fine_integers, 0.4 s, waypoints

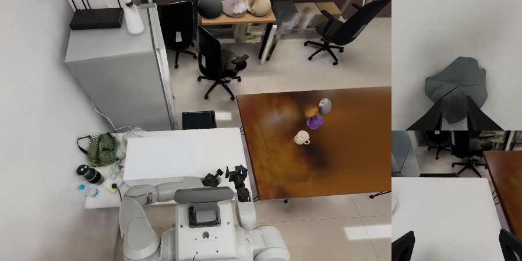R 441 -234 264, 92 4 -38, 4 -100 -1, 89. L 416 -118 66, 36 -34 -87, -76 -65 -6, 24. Camera 36 30 1490, 49 -2 -87, -4 -100 0
44076,-23351,26437,-25812,-403,-17290,8910,41631,-11755,6611,26178,-12225,7323,2414

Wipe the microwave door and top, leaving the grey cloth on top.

44076,-23353,26437,-25813,-404,-17290,8910,41481,-12260,5485,26146,-12119,7296,2505
